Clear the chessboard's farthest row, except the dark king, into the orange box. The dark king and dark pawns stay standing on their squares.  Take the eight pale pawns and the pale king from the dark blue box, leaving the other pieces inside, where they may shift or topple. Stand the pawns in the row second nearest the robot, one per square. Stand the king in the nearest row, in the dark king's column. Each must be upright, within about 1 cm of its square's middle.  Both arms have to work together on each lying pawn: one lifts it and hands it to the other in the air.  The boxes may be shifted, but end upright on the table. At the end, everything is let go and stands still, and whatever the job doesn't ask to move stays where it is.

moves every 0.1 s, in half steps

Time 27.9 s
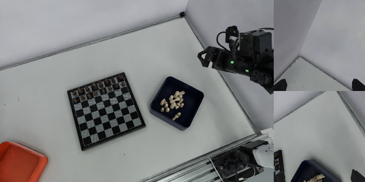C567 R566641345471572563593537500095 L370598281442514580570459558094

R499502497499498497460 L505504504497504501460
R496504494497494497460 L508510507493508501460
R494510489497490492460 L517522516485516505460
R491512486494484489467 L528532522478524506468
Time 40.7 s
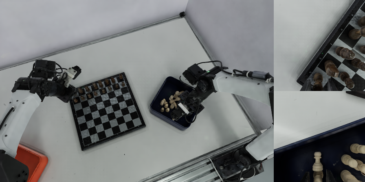C567 R544690300462587468438501578024 L427682329523591535582502442024

hold
hold
hold
R500500500502500501476 L498498499500502500476
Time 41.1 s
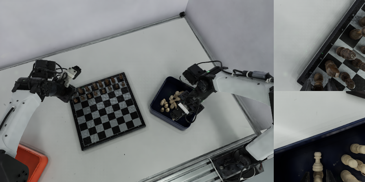C567 R544690300462587468437501578018 L427682329522591535582502443018

R500500500500500500476 L499500497500502500476
R500500500500500500489 L501498498500502500489
R500500500500500500491 L500500500500502500489
R500500500500500500491 L500498500500500500489
R500500500500500500491
R500494500 L496494499
R500488500 L493490495
R500474500 L483480493
R501460498 L475468488
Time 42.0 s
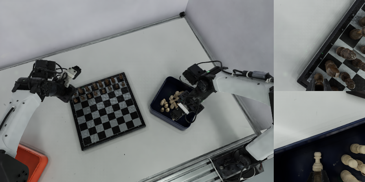C567 R544690299462587468437502578010 L427682329522591535582502443011

R501438498 L462452476
R499416502 L451438466
R491398507505500504491 L440428444
R487394501 L439420432
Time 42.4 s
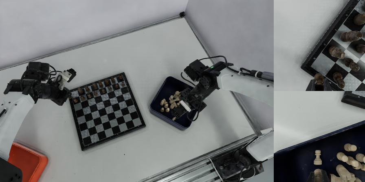C567 R543681300462587468437501578010 L421681323521593531582500443011

R491420496 L461426448507502499490
R483438489 L472428452512502496490
R477448487 L476438452514502497490
R465446490 L473450433510502496490
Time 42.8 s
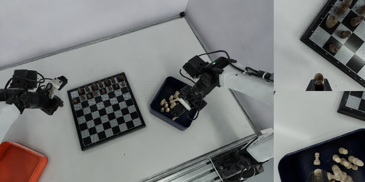C567 R541674299463587467437502577010 L416677311520593529583500444011

R451448493 L467446431512500496490
R442454494 L467442437517500496490
R436462492499506502491 L468446434517500496490
R452472496499506502491 L480452458516502498490
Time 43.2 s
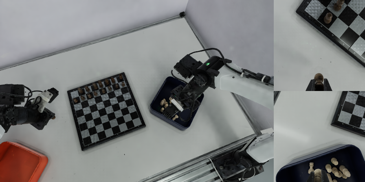C567 R532669296463587468436501577010 L411674298520593530584500446011

R445482497497508501491 L478456457514502497490
R434488499499508502491 L478460452514502497490
R412488499501506503491 L474464431510502496490
R428488503502506505491 L478462448510502496490
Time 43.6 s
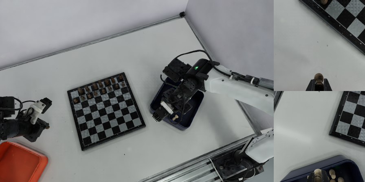C567 R524670293464587466436505577010 L407672288519593531585500447011

R426488507504508506491 L478458452512502496490
R424488508504508506491 L481464445512504498490
R405486505504506506491 L477472422508502497490
R420486507504504506491 L482470443508502497490
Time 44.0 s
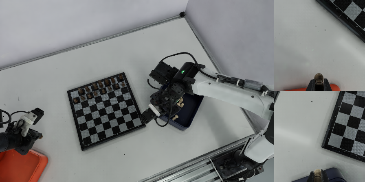C567 R514670292465587466437505578010 L403670278519593533585501448011

R422486506504506506491 L481468445510502497490
R422486508504508506491 L481472439508504497490
R406484503505508509491 L479480416504504495490
R423486504505506509491 L484476438504504495490
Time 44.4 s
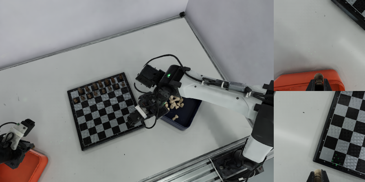C567 R503671290464587466438505578010 L399668268518592535586503449011

R423488504504506506491 L487476437504504495490
R418486506504506506491 L488480428504504495490
R401484506503506508491 L482486409500502494490
R427488499502504505491 L490482429502504494490
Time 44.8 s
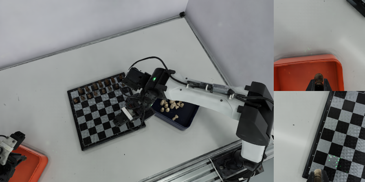C567 R491671289463587467439504579010 L394666257516592536587504451011

R430488498502504505491 L495486438502506494490
R425486500502506505491 L497496436500508494490
R408482500502506505491 L491502425500504494490
R402490493501506503491 L491508425500504494490
